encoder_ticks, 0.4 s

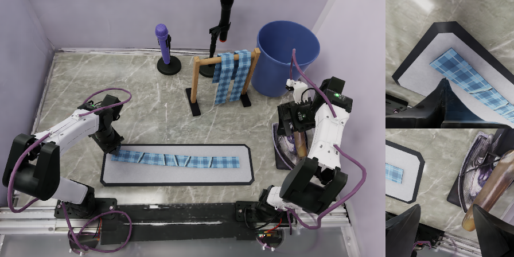R joints -24 77 72 -69 -23 -42, 249 -373 179, 40 26 -88, 38 -92 -9, 76. L joints -18 80 47 -54 -7 -61, 196 233 48, 9 10 -99, 69 -72 -1, 0. Camera -217 -6 980, 49 -4 -87, 1 -100 6
1770,2926,2866,1263,1782,1569,76,1844,2963,2577,1437,1963,1350,0

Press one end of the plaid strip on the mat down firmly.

1744,2987,2919,1324,1876,1709,76,1840,2963,2588,1437,1946,1341,0
